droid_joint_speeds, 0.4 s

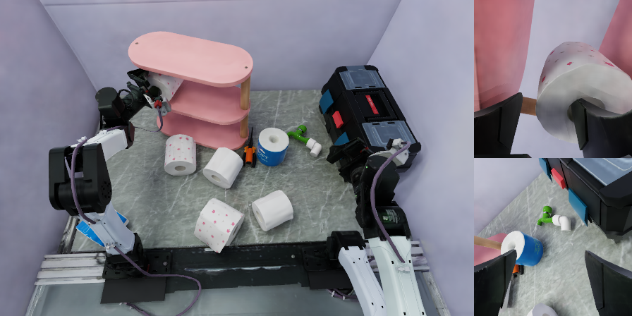R joints -1 25 34 -28 13 36, 239 -324 227, 92 -24 -30, -37 -78 -51, 87. L joints 4 102 62 47 43 72, 529 252 289, 77 -63 11, -6 -24 -97, 62. Camera -155 12 860, 53 -3 -85, -4 -100 1

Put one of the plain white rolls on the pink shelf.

[0.00, 0.00, 0.00, 0.00, 0.00, 0.00, 0.00, 0.10, -0.22, -0.26, -0.01, 0.17, -0.05, 0.15]
